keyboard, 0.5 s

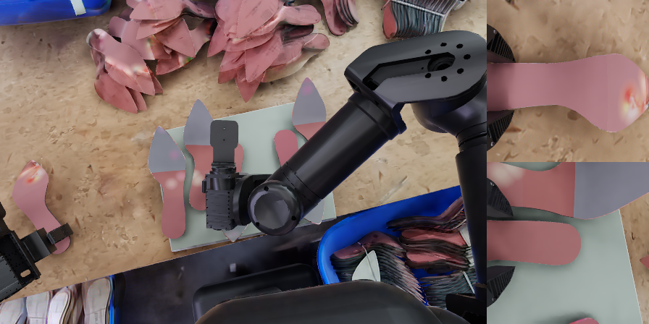R -29 700 171, 0 94 35, 100 0 0, 56. L -442 747 45, -17 94 29, 86 0 50, 54. Camera 760, 0 96 29, 100 0 0

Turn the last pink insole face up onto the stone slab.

R> d8 r32 w6 k1 q1 j8 L> d21 r49 w6 i1 e2 l5 x26
